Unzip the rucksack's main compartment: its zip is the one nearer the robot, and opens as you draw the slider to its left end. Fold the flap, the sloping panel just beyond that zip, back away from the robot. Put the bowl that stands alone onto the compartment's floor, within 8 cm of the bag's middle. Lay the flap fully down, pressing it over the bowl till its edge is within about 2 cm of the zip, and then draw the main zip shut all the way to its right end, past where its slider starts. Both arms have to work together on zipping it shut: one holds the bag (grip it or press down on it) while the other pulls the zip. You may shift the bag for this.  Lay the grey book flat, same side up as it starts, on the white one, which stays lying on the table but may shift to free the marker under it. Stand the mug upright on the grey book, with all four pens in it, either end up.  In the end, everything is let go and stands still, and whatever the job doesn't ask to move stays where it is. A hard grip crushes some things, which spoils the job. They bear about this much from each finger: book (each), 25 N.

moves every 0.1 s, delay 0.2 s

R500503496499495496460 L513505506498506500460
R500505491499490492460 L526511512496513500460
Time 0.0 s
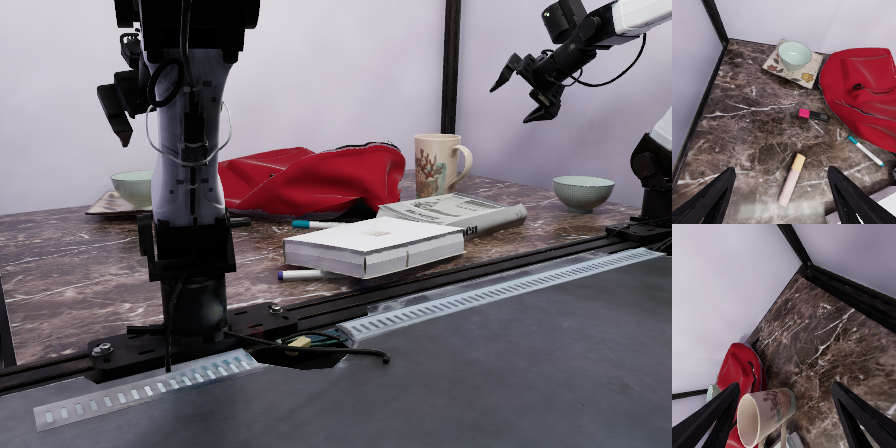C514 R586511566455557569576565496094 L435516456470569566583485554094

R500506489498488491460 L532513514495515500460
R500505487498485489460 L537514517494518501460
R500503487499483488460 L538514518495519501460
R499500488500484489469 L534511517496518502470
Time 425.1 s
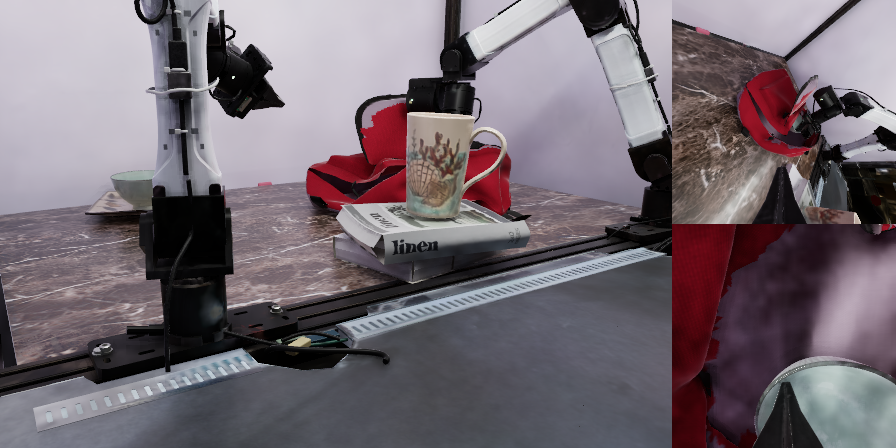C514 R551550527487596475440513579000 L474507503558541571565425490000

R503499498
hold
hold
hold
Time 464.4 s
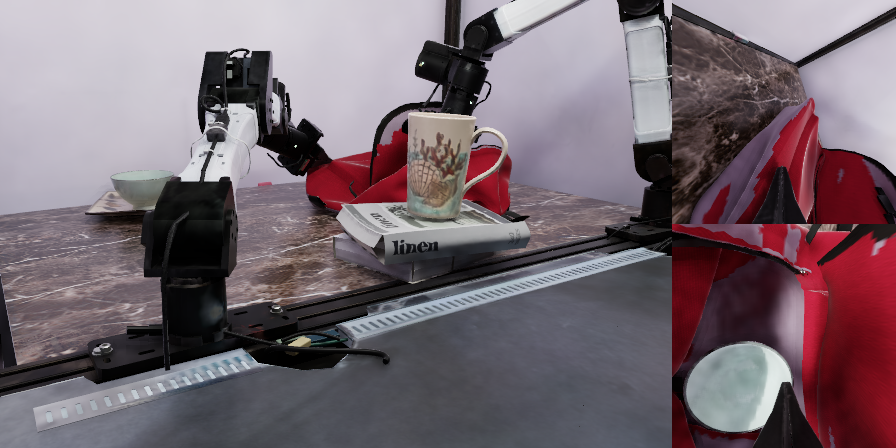C514 R544542531467594503446479581000 L493540564562538569556417496000

R511531496494501495500 L497506499
R514529494493501494500 L497506499
R512523495493501495500 L497506499
R511517496494501496500 L497506499
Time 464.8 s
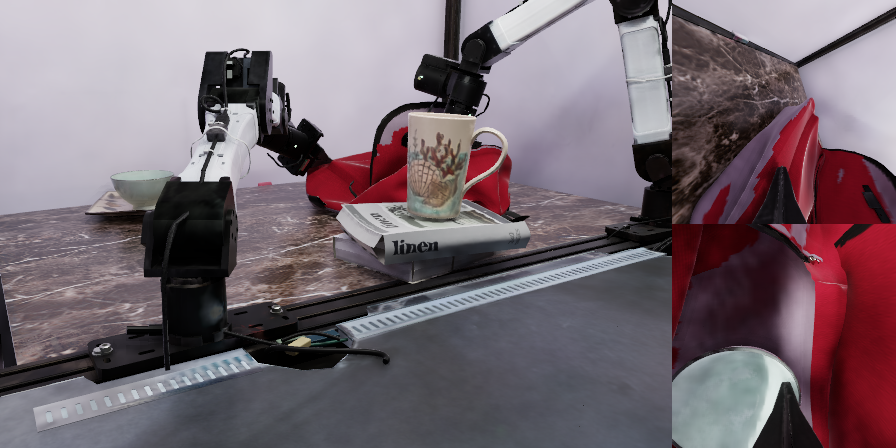C514 R545547531469595502445481581000 L493540564562538569556417496000

R506513499496501499500 L497506499
R503511501498502501500 L497507499
R501510503499502502500 L497506499
R501510504499502502500 L497506499
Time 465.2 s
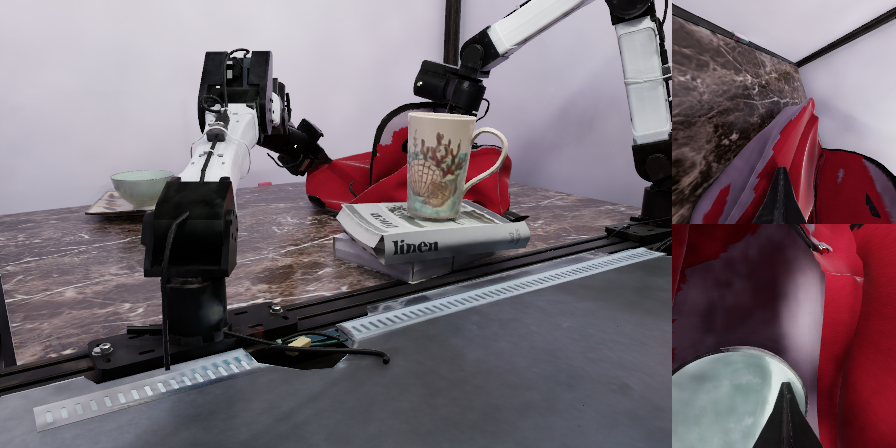C514 R545549531470595502445481582000 L493540564562538569556417496000

R499508506500502503500 L497506499
R500508505500502502500 L497507499
R502508505500503502500 L497506499
R504509504500503502500 L497506499
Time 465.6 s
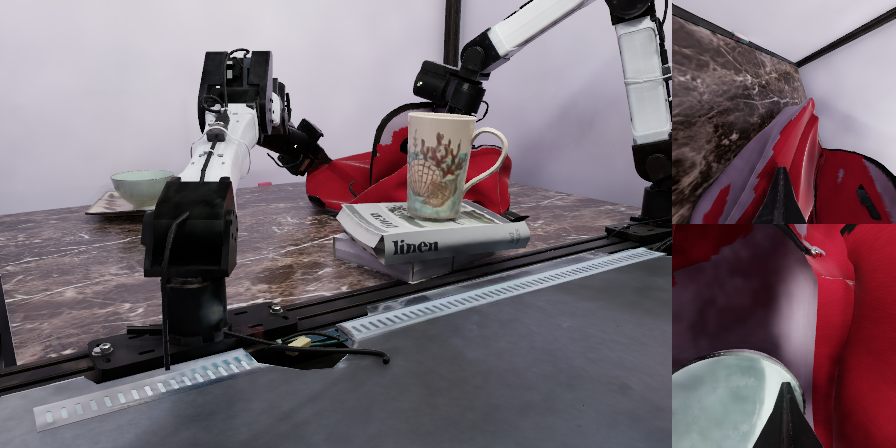C514 R543549532466594503446478581000 L493540564562538569556417496000

R506510504500503501500 L497506499
R506508505501503502500 L497506499
R505506505501503501500 L497506499
R505504505500503501500 L497506499
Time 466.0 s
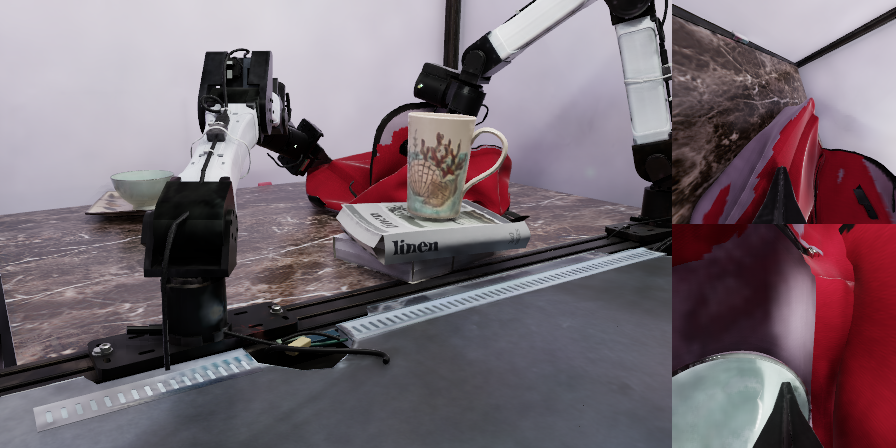C514 R543550533465594504446477581000 L493540564562538569556417496000

R506502505500503501500 L497506499
R506503505500503501500 L497506499
R506503504500503500500 L497506499
R506502503 L497507499
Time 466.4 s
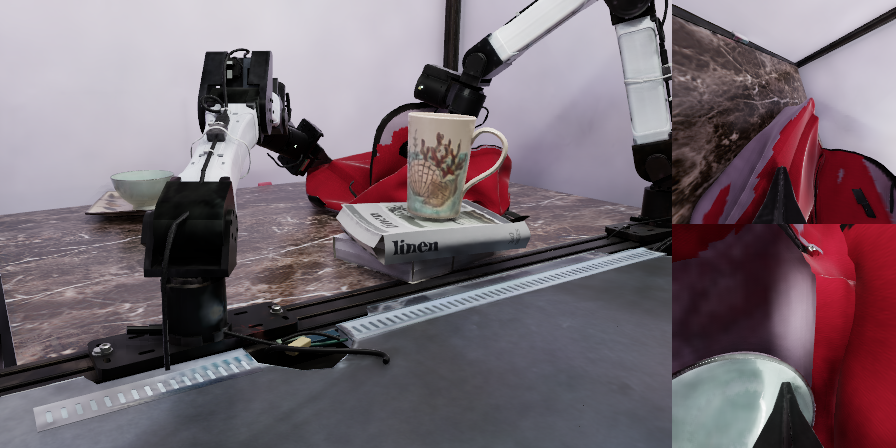C514 R543551533464593505447475581000 L493540564562538569556417496000

R504501502 L497506499
R503501501 L497506499
R503501500 L497506499
R502501499 L497506499
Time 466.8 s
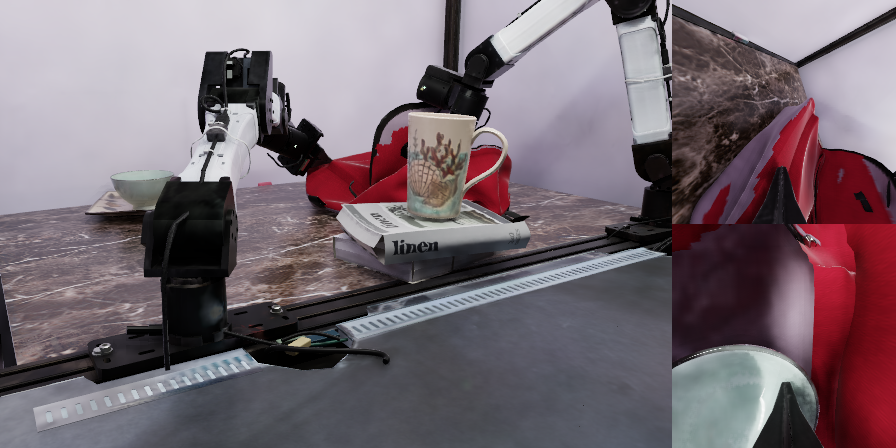C514 R544551534464593506448475582000 L493540564562538569556417496000

R502501499 L497506499
L497507499
L497506499
L497506499
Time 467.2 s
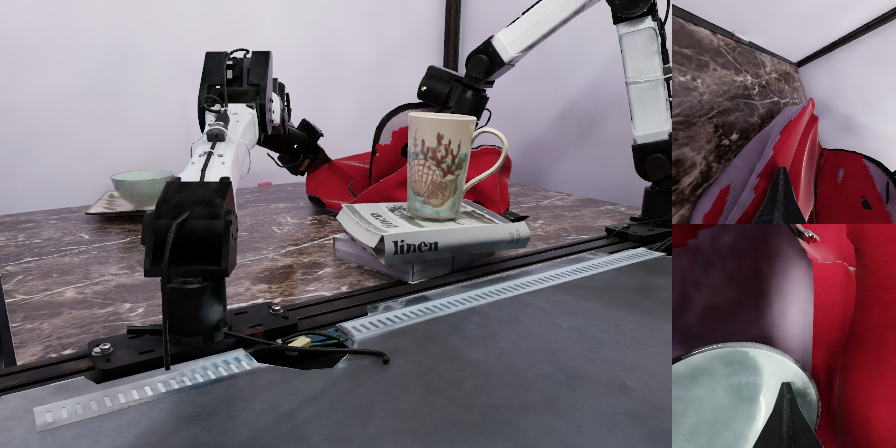C514 R545552534464593506449475582000 L493540564562538569556417496000

R491496508505502506500 L497506499
R482491518511505512500 L497506499
R488496512510504510500 L497506499
R495500505507502506500 L497506499
R497500501504501503500 L497506499
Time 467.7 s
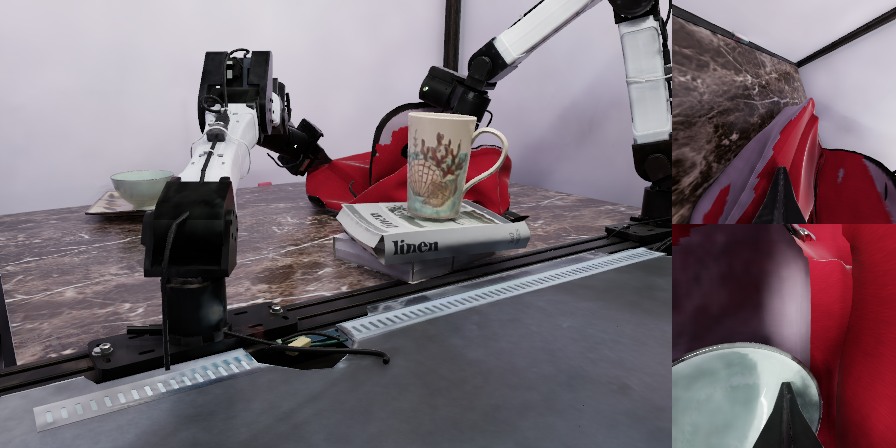C514 R544552536460591512453469583000 L493540564562538569556417496000

R496499500503500502500 L497506499
R504496495499500498500 L497506499
R514495488496499493500 L497506499
R520486484496499490500 L497506499
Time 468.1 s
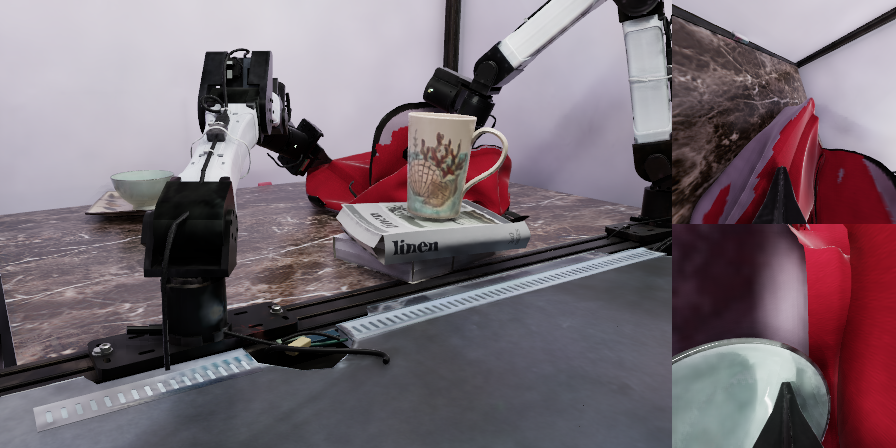C514 R545553536460591513454468583000 L493540564562538569556417496000

R522478483495499489500 L497506499
R518466485496499489500 L497507499
R514458486497498491500 L497506499
R513450486498498491500 L497506499
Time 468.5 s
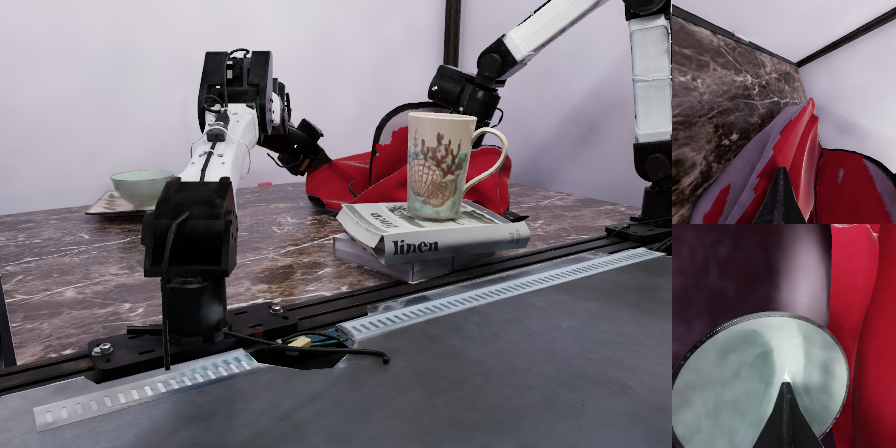C514 R552547533470595510452476584000 L493540564562538569556417496000

R514446483498497490500 L497506499
R508440487499497493500 L497506499
R501437491501497496500 L497507499
R492437498503497500540 L497507499
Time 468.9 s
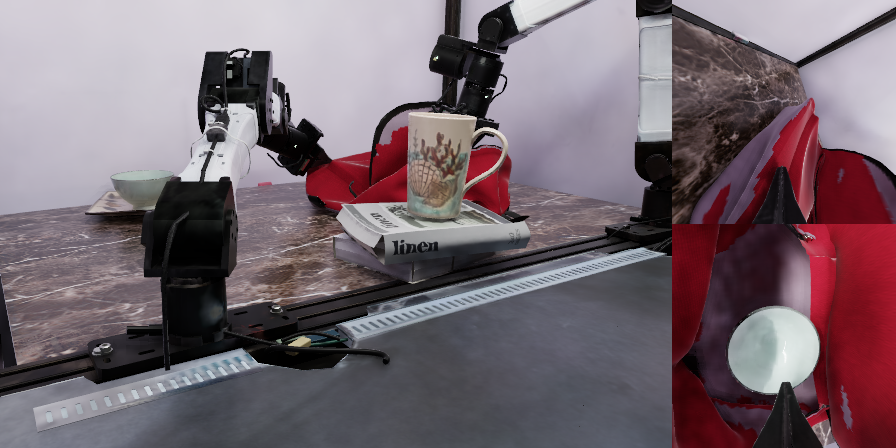C514 R553530532473596510451477584000 L493540564562538569556417496000

R484437503505497503540 L497506499
R475442510507498504540 L497506499
R470451514507498504518 L497506499
R478476509504498500513 L497506499
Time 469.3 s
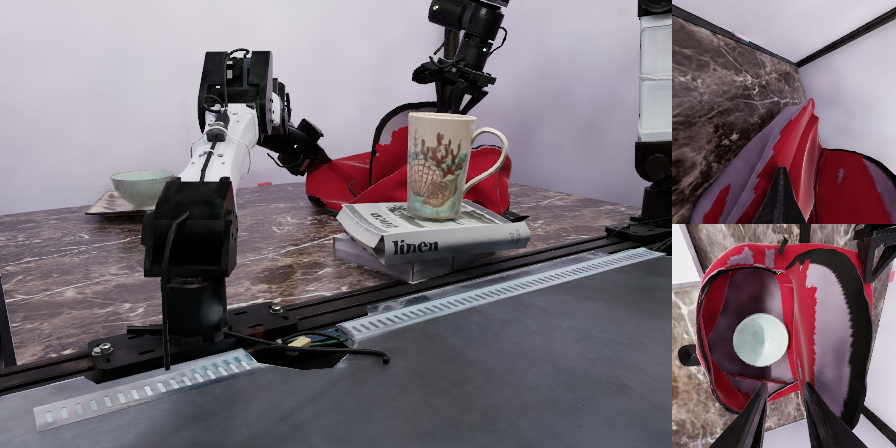C514 R548510535465592517453467582043 L493540564562538569556417496000

R489495501501497497500 L497506499
R497506495499497495500 L497506499
R497506494499497496500 L497506499
R495504495499497497500 L497506499
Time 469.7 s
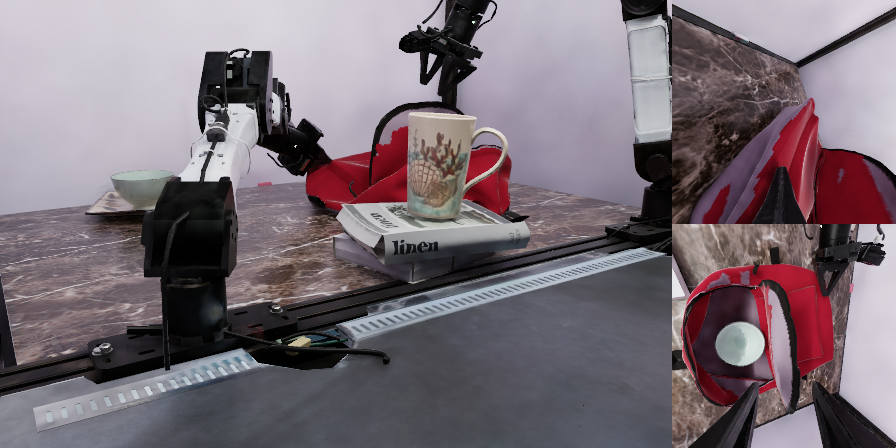C514 R544503539463591520454463581056 L493540564562538569556417496000

R494504495499497497500 L497507499
R494503496500497498500 L497506499
R496501497 L497506499
R499499498 L497506499
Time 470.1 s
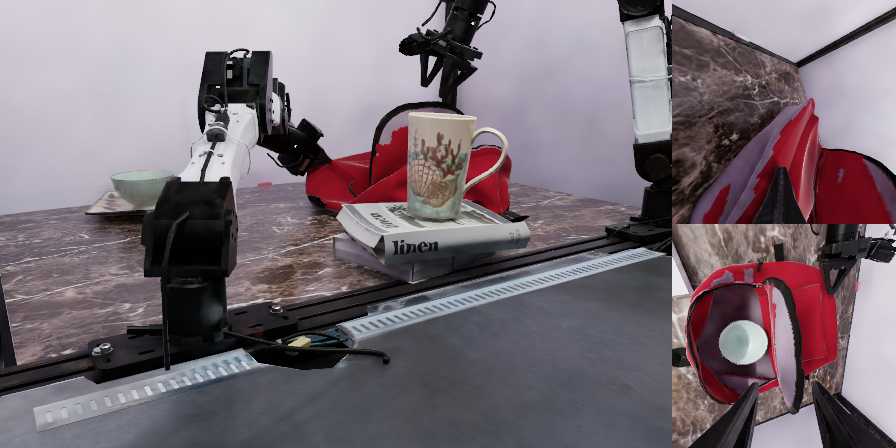C514 R543504538465592519453466581056 L493540564562538569556417496000

L497506499
R499498500 L497506499
R499498500 L497506499
L497506499
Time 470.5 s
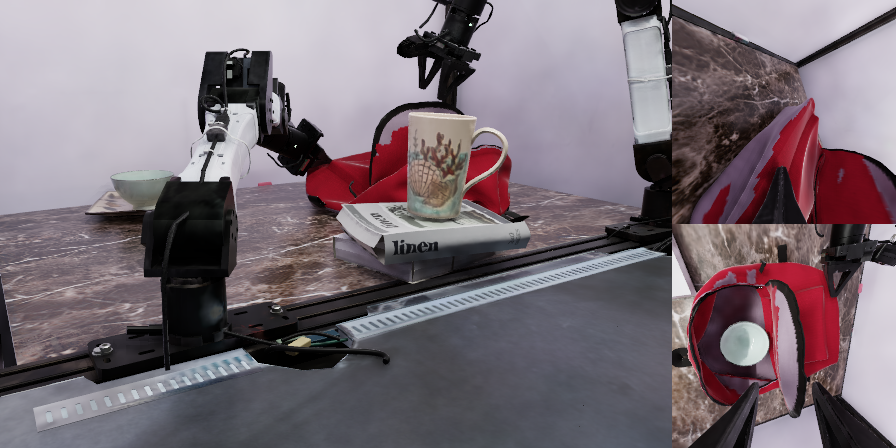C514 R543504537466592519452466580056 L493540564562538569556417496000

L497506499
L497506499
L497506499
R489503508500497501495 L497506499
R479507516500495503495 L497506499
R479516517499496501495 L497507499
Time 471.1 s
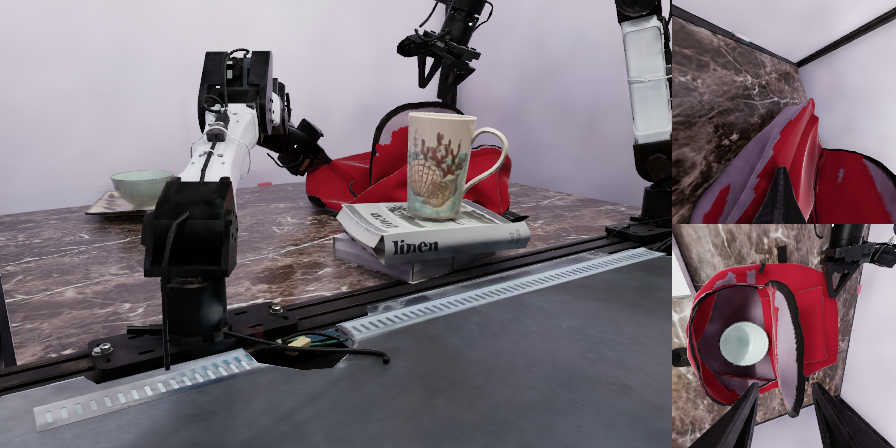C514 R542504537465592519451465580055 L493540564562538569556417496000

R485525514496498500500 L497506499
R498527505493500497495 L497506499
R507525499492501496495 L497506499
R509521497492501496495 L497507499
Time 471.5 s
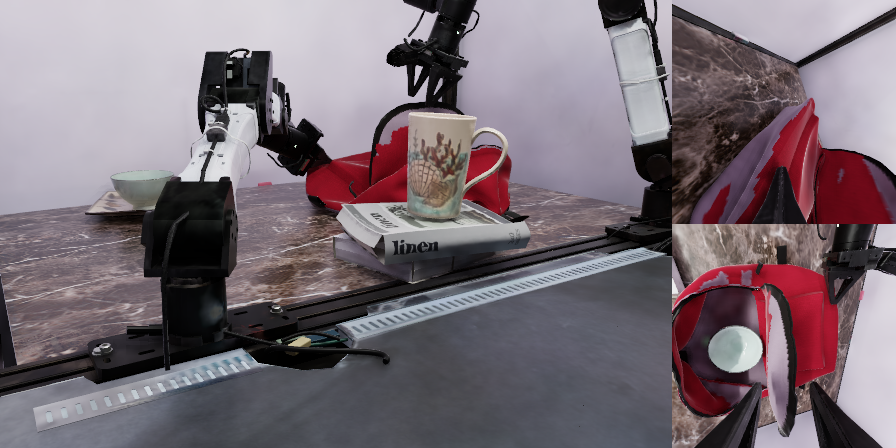C514 R537509540466593517447467578049 L493540564562538569556417496000

R514519492492501495500 L497506499
R516514490492501495500 L497506499
R519513487491501494500 L497506499
R518509488492501495500 L497506499
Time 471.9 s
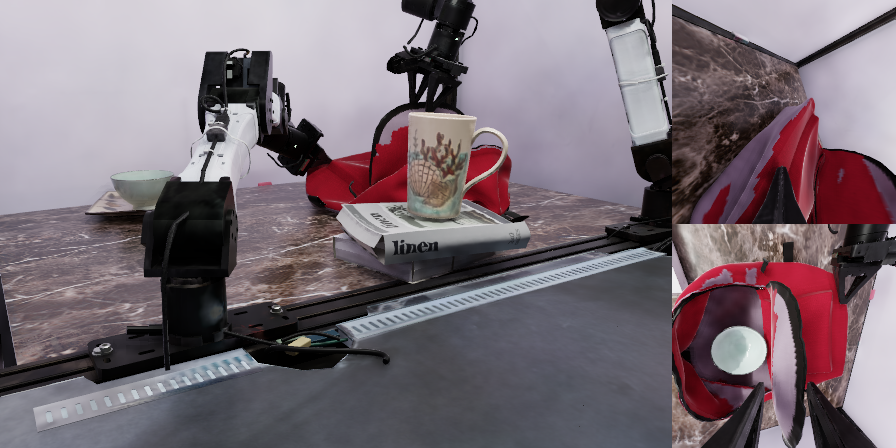C514 R539512539469594513446471579045 L493540564562538569556417496000

R517506487493501496495 L497506499
R517505488493501497495 L498506499
R517504487493501497495 L498506499
R517503487493501497495 L497506499
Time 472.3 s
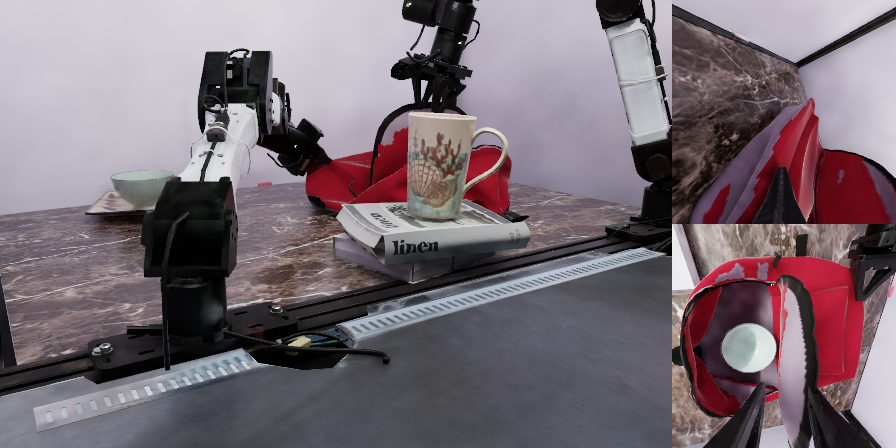C514 R541514537473596509444477580040 L493540564562538569556417496000

R516502489494501497495 L497506499
R515503489495501498495 L497506499
R515503489495501498495 L497506499
R514502490496501498495 L497506499
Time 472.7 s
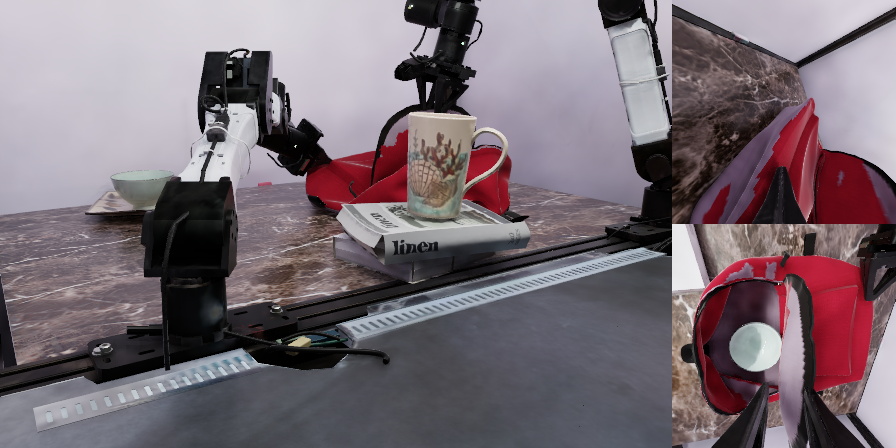C514 R543515535475596507444479580035 L493540564562538569556417496000

R511501492497501499495 L497506499
R510501493497501499495 L498506499
R509501493497501499495 L498506499
R509501494497501499495 L497506499
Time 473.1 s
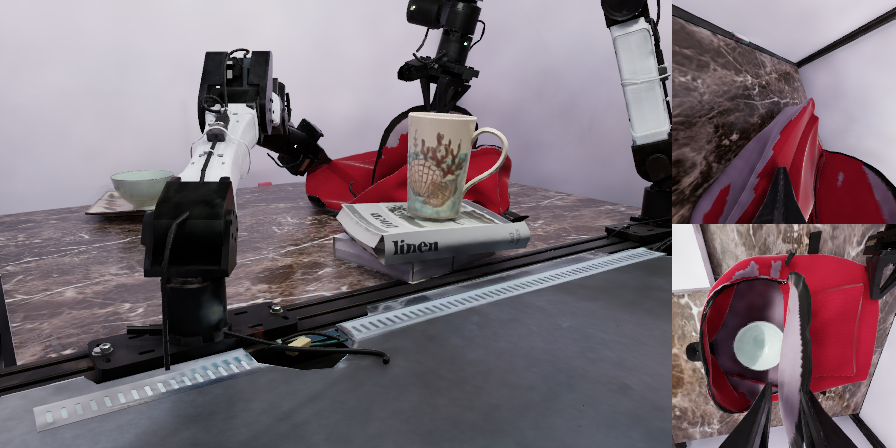C514 R544515534475597506443481580028 L493540564562538569556417496000

R509501494497501499495 L497507499
R508500495497501499495 L498506499
R505500497498501500495 L497506499
R502499498498501500495 L497506499
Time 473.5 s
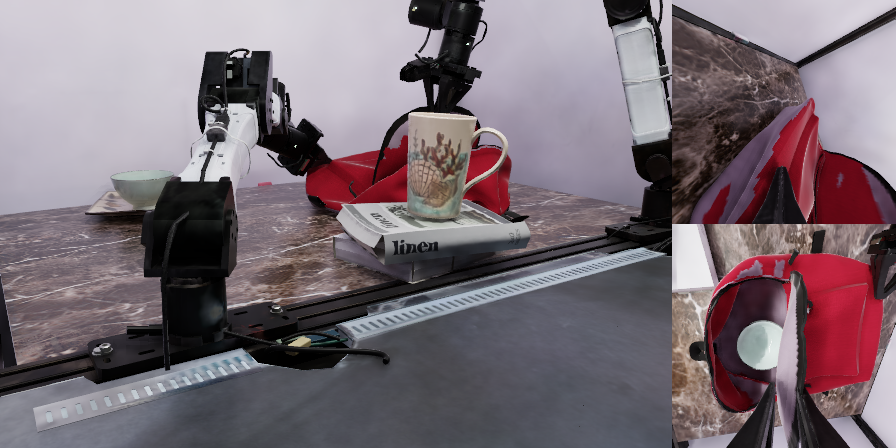C514 R546515533476597505443482580021 L493540564562538569556417496000

R501500500499501501495 L497507499
R500499501499502501495 L498506499
R499499501500501501495 L498506499
R498499501500501501495 L498506499
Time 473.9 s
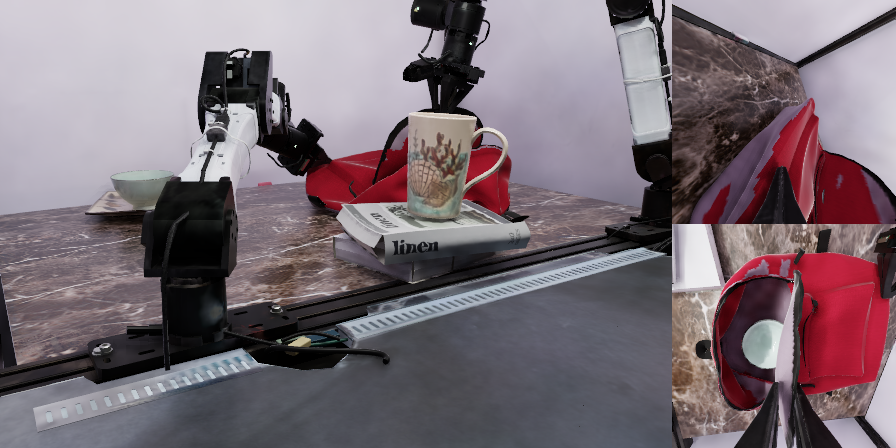C514 R546515532476597503443484581014 L493540564562538569556417496000

R498499501500501501495 L497506499
R499499502500501501495 L498506499
R498499501501500501495 L497507499
R499499501501500500495 L498506499
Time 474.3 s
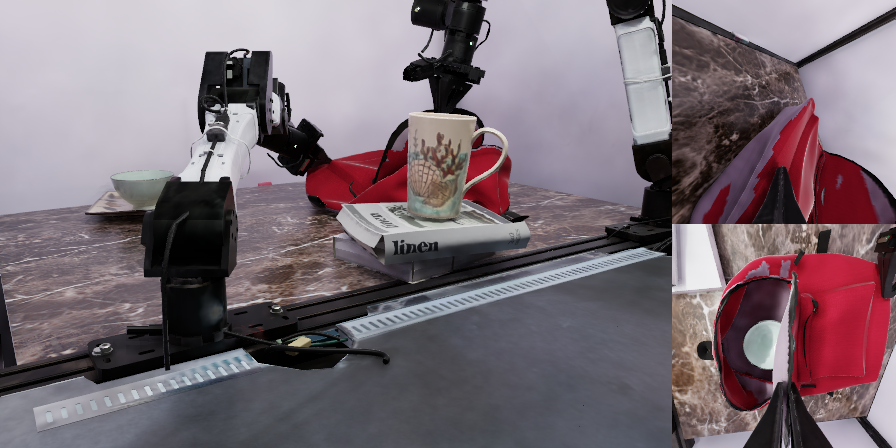C514 R546515532476597503444484581005 L493540564562538569556417496000

L497506499
R503502497 L498507499
R505503495497499497500 L497506499
R505503495497499497500 L497506499
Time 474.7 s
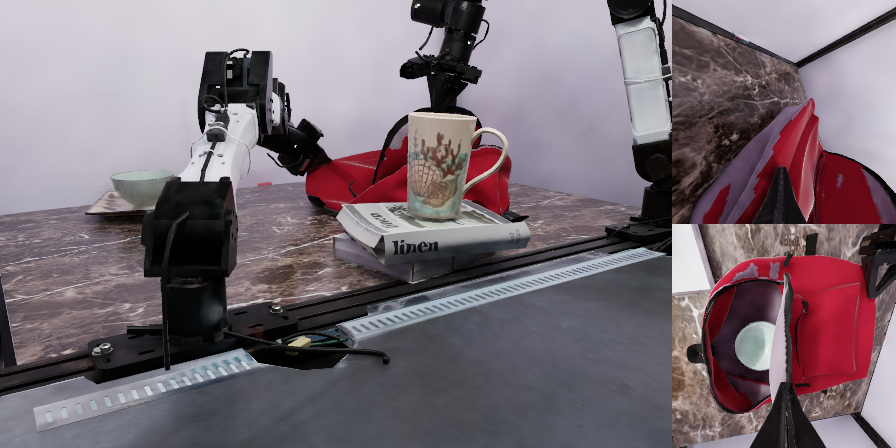C514 R545514534473596507445479581002 L493540564562538569556417496000

R505503495497499497508 L498506499
R505503495497499497500 L497506499
R505503495497499497500 L497507499
R505503495497499497500 L497506499
R504503495498499497500 L497506499
R504503496498499498500 L497506499
R503503497 L498507499
R503503497 L498506499
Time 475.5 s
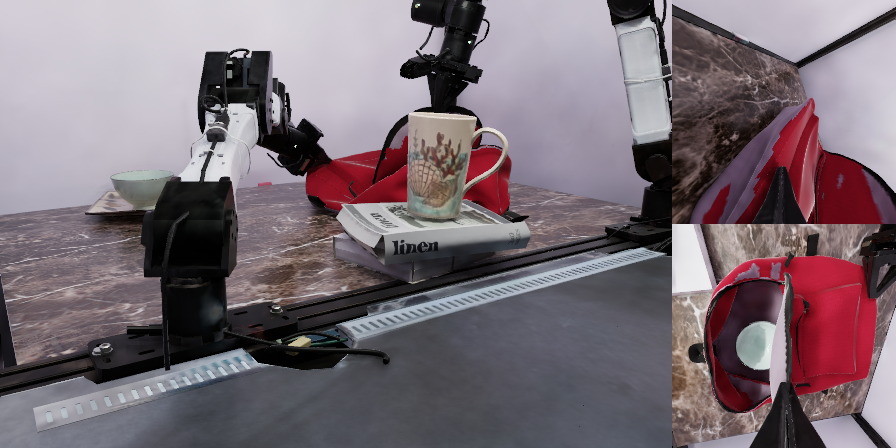C514 R545514533473596506445480581003 L493540564562538569556417496000

R503503497 L498506499
R502503498 L497507499
R502503498 L498506499
R502503498 L497506499
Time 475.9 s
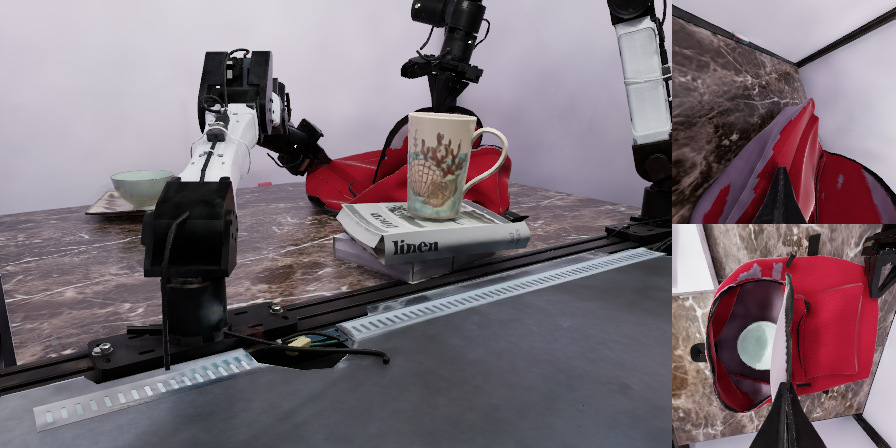C514 R545514533474596505445481581003 L493540564562538569556417496000

R502503499 L498506499
R502503499 L498507499
R502503499 L497507499
R502503499 L497506499
R502502499 L498506499
R502502499 L498507499
R501502499 L498506499
R501502499 L497507499
R501502500 L497506499
R501502500 L497507499
R501502500 L498507499
L498506499
L497506499
L497506499
L497506499
R505497498499501498500 L498506499
R509494495499501496500 L498506499
R506489496500501498500 L498506499
R502485498501502500500 L498506499
R501485497503502503508 L498506499
R501488496505503505500 L497506499
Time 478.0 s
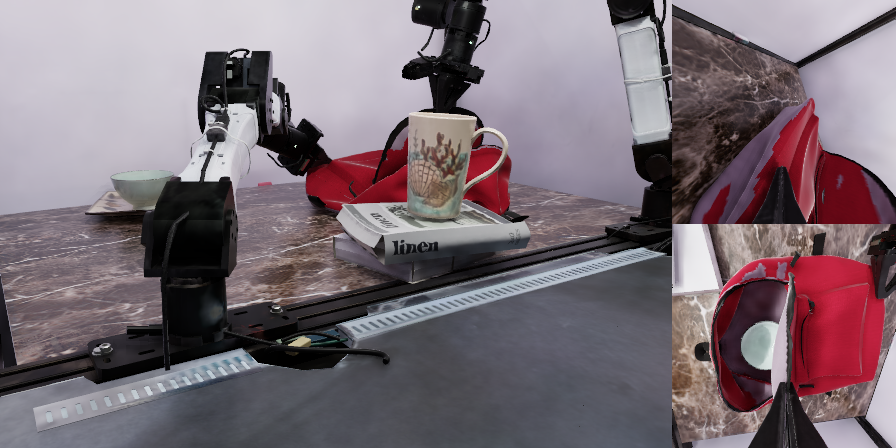C514 R546514532475597503444482581004 L493540564562538569556417496000

R504492492505502504500 L498506499
R505492491506503505500 L497506499
R504490493506503505500 L498506499
R503489496505503505500 L497507499
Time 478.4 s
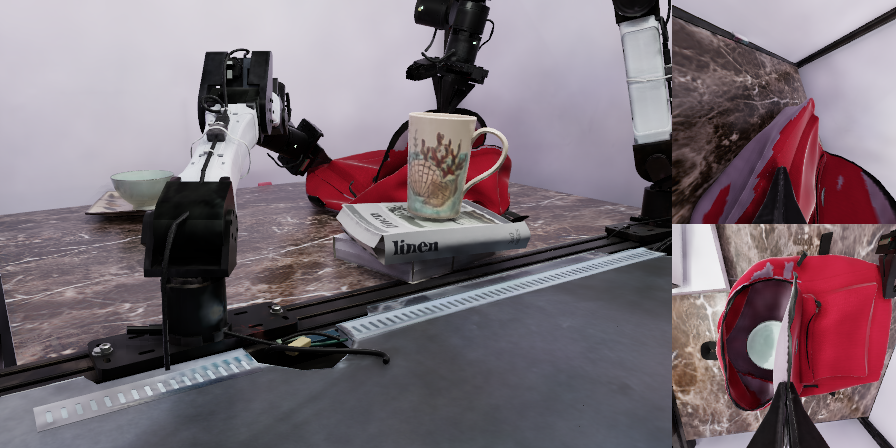C514 R548515530475597503444483581006 L493540564562538569556417496000

R503489496505502504500 L497507499
R504490495504502503500 L497506499
R505491494504502503500 L498507499
R506492493504502502508 L498507499
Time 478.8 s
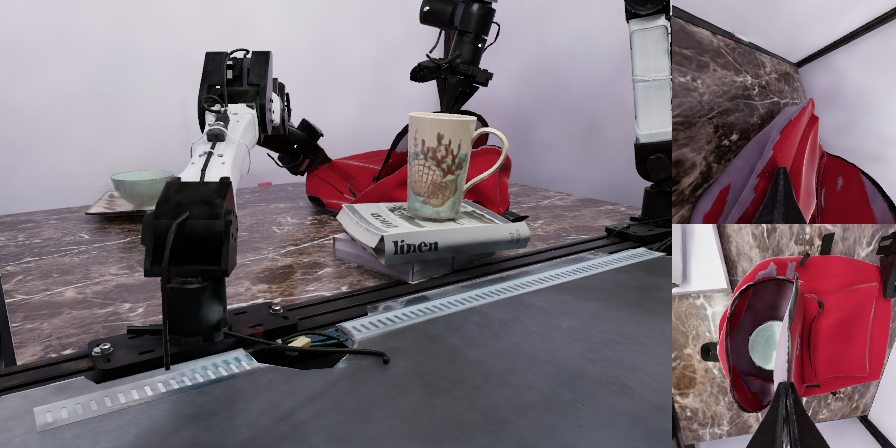C514 R549516528473596505444480581006 L493540564562538569556417496000

R507492492503502502500 L497507499
R506491493503502502500 L497507499
R504489496504502502500 L497507499
R502488498504503503500 L497507499
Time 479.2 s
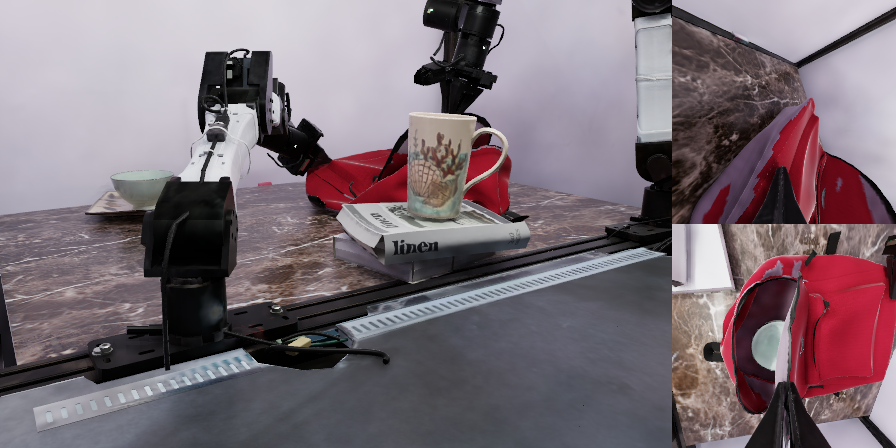C514 R550517526474596504443481580007 L493540564562538569556417496000

R502488499504503502500 L497507499
R502488499504503502500 L497507499
R502488499504503502500 L498506499
R501489500503502502500 L497507499
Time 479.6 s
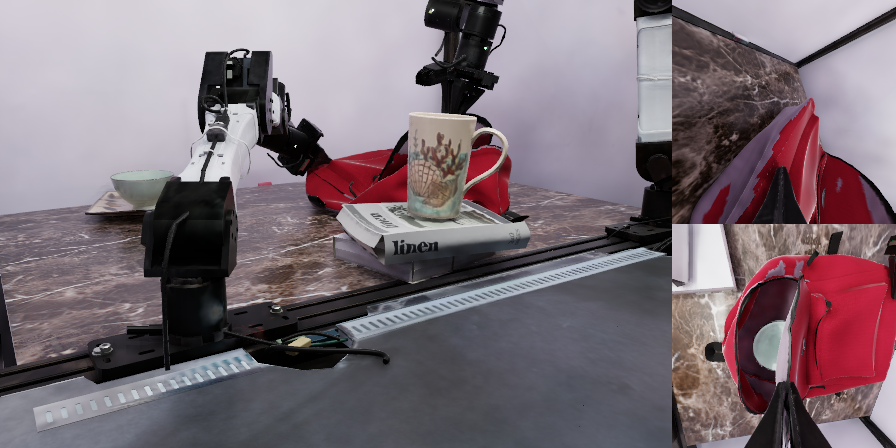C514 R551517526474596505444481580007 L493540564562538569556417496000

R500492501503502502500 L497507499
R499495503502502502500 L497507499
R498497504 L497507498
R498498504 L498507498
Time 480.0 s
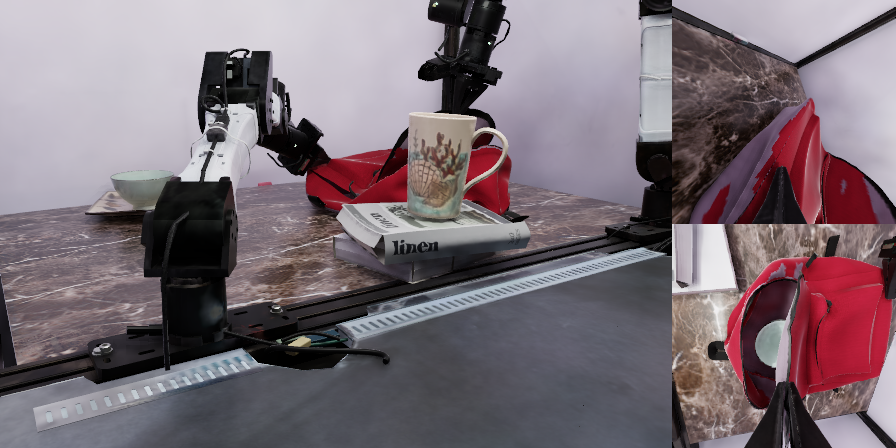C514 R552515525473596507444479580007 L493540564562538569556417496000

R498498504 L497507498
R498498504 L497507499
R498498504 L497507498
R498498504 L497507498
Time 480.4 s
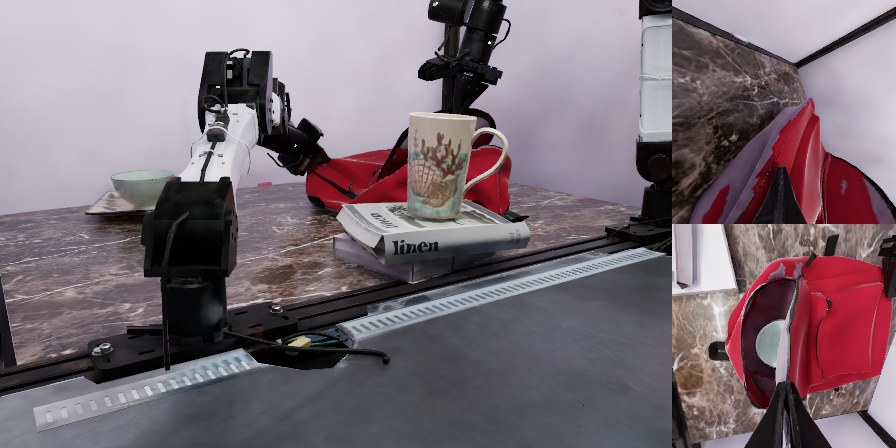C514 R552515525473596507445479581007 L493540564562538569556417495000

R498498504 L497507498
R498498503 L497507498
R498499503 L497508498
R498499503 L497507499
R497499503 L497508498
R497500503 L497508498
R497500502 L497508498
R491500506505502507500 L497508498
R485499509510505512500 L497508498
R489502505511505513500 L498508498
R491504502511505512500 L498507498
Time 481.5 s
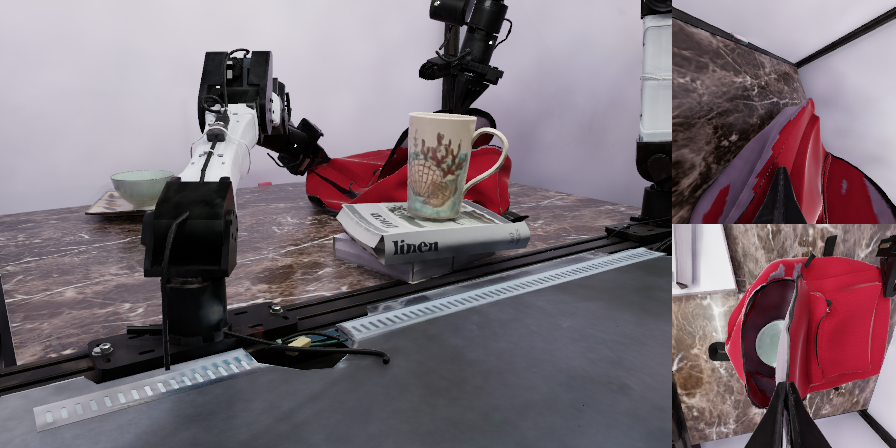C514 R552515525471595509446476581007 L493540564562538569556417496000

R494506499509505509500 L498507498
R496507498507504507500 L498507498
R497508497506504506500 L497507498
R499509496504503505500 L497507498
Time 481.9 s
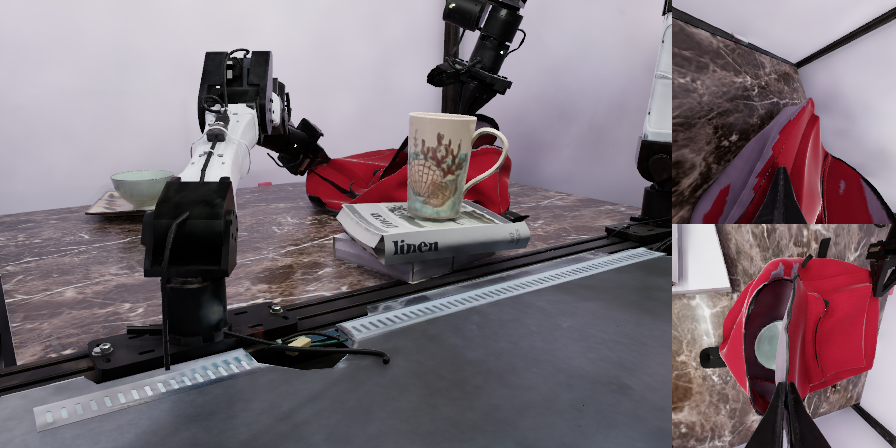C514 R554518522465592517449466579007 L493540564562538569556417496000

R499510496503503503500 L498507498
R498508498501503502500 L498507498
R499508497500503501500 L497507498
R500509496 L497507498
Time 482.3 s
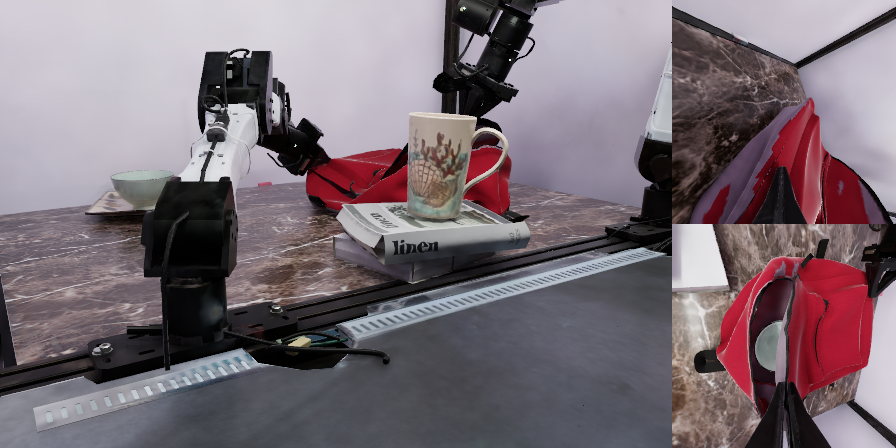C514 R555519521461590521450461577007 L493540564562538569556417495000

R501511495 L498507498
R502511494 L497507498
R503512493499502499500 L498507498
R503512494498502499500 L498508498
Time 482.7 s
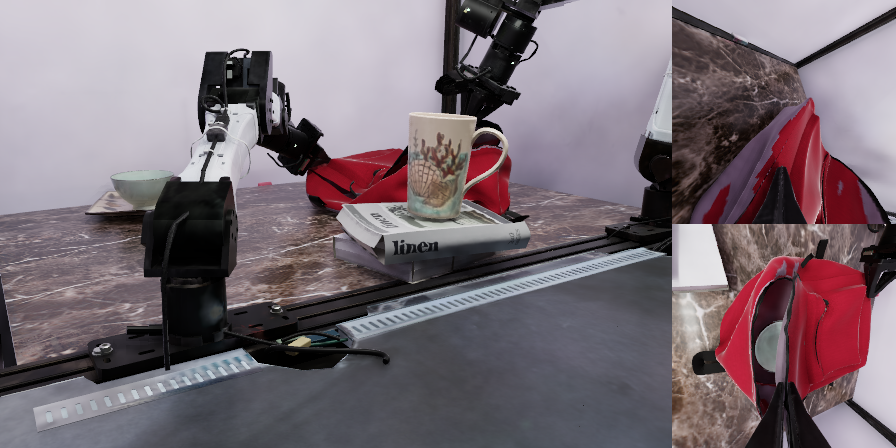C514 R555520520460589523451458576007 L493540564562538569556417495000

R503511494498503498500 L498507498
R502510495497503498500 L497507498
R502509496497503497500 L498507498
R502509495496502497500 L498507498
